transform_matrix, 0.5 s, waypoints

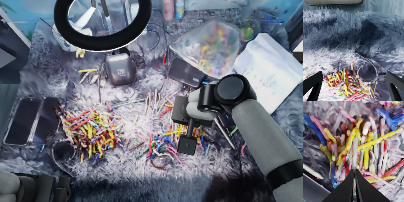R 520 -150 47, 7 -1 -100, 18 98 0, 3. L 306 174 154, 3 -2 -100, 2 100 -2, 89. Camera 310 -79 683, 38 6 -92, 5 -100 -5
right matrix: -0.981 0.182 0.067 0.520 0.182 0.983 -0.008 -0.150 -0.067 0.005 -0.998 0.047; gripper: 0.003
left matrix: -0.999 0.025 0.030 0.306 0.024 1.000 -0.020 0.174 -0.031 -0.019 -0.999 0.154; gripper: 0.089

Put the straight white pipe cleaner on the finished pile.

right matrix: -0.978 0.198 0.068 0.520 0.198 0.980 -0.017 -0.149 -0.070 -0.003 -0.998 0.068; gripper: 0.000
left matrix: -0.999 0.025 0.031 0.304 0.025 0.999 -0.020 0.173 -0.031 -0.019 -0.999 0.152
